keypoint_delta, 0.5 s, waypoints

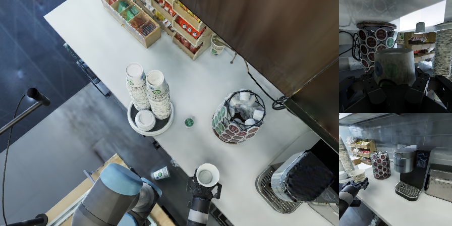R 146 1104 68, 24 0 97, -97 0 24, 69. Camera 1240, -1 96 28, 100 1 0

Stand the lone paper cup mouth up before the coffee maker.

R617528392510517490523511499
